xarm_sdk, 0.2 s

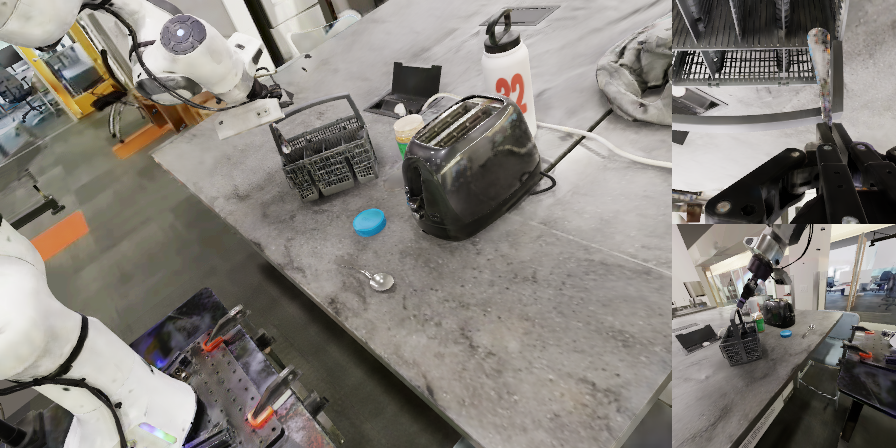R 543 317 248, 40 54 -74, -81 59 0, 6. Camera 195 -615 610, 30 75 -59, 73 -58 -36
arm.set_servo_cartesian([543.0, 317.1, 247.9, 179.8, 42.2, -126.5])
arm.set_gripper_position(60)

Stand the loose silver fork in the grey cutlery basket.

arm.set_servo_cartesian([546.4, 319.5, 197.5, 179.7, 40.2, -126.0])
arm.set_gripper_position(0)
